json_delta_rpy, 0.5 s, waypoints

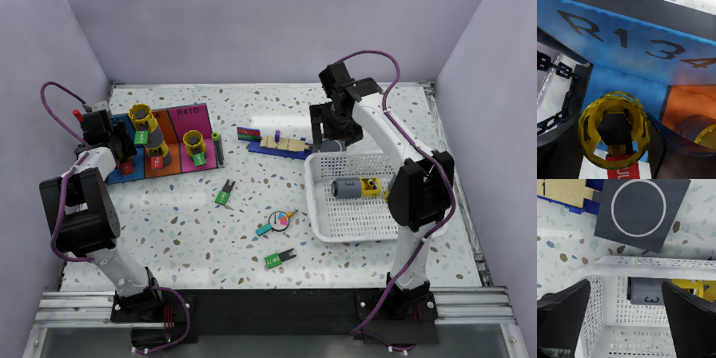R 406 -163 149, 35 1 -94, 9 -100 2, 71. L 426 453 79, 65 31 -69, 42 -91 -1, 56. Camera -165 19 967, 49 -1 -87, -1 -100 0

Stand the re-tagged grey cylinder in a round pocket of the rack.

{"right": {"position": {"x": -87.1, "y": -175.2, "z": 17.8}, "rotation": {"roll": -2.1, "pitch": 14.9, "yaw": 19.4}, "grip": 1.00}, "left": {"position": {"x": -0.1, "y": 0.1, "z": 0.0}, "grip": 0.50}}
